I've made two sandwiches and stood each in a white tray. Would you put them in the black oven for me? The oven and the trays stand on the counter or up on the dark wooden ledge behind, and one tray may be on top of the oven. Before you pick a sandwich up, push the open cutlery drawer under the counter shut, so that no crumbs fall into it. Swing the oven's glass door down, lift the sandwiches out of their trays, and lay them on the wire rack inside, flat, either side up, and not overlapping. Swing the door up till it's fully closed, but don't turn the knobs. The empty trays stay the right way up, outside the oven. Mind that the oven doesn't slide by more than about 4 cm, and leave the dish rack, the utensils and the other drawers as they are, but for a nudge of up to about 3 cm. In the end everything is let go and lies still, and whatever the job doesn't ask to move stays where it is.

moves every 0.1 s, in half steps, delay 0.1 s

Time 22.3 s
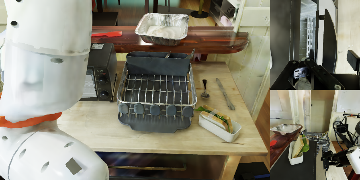C537 R419639445537573557499562421062e465513352

R495546386465502507500
R496554384464502505500
R496562377459502506500
R497576381456502508500
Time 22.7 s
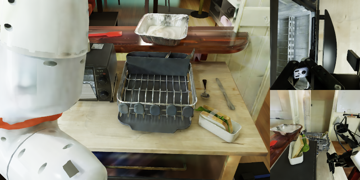C537 R418642434537581545499549413062e465511349

R497586385451502508500
R497588397454504509500
R496600411463504508500
R497610420472506507500
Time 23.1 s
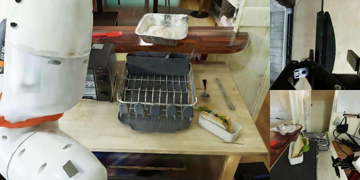C537 R418650423536588531500533406062e466513352

R496608430480506505500
R495608445486506504500
R496606458491506505500
R496582470495508503500
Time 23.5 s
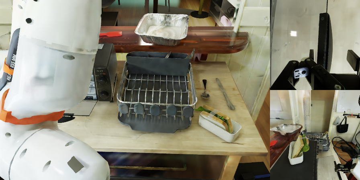C537 R418663416535591524501525403062e468519360

R496560477496508505500
R494542482498510504500
R494526485498508504500
R494518485499508503500
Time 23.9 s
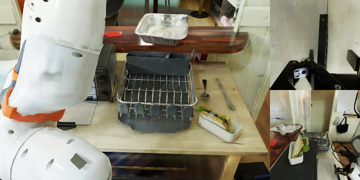C537 R419671414534591522500523403062e469524366

R494468482499508503500
R494420478501508502500
R496420477501506502500
R508434479
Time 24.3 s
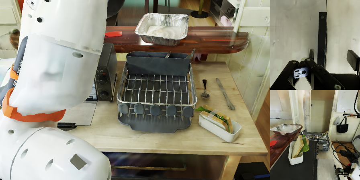C537 R416668414533592521498522403062e469523365

R519464477
R519486473
R513496471497506502500
R508498474495506503500
